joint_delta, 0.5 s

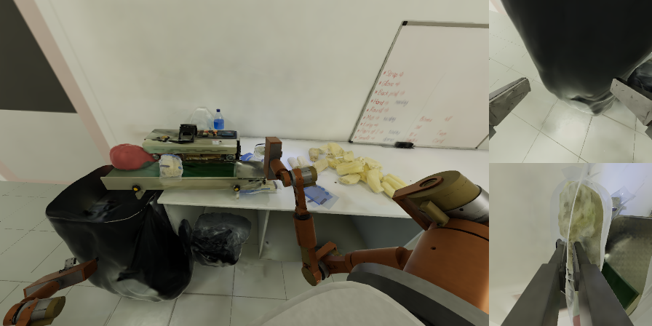R joints 126 -100 -79 -123 -29 74 101, 651 -383 327, 93 -32 -20, -19 6 -98, 4. L joints 72 97 -94 -82 9 44 -16, 667 468 -84, 76 0 -65, 0 -100 0, 84. Base. Head -23 34. Camera 109 -23 691, 75 -35 -57, -40 -92 3

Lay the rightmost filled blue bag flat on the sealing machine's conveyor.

R543426311644253471704496 B500500500 E501499
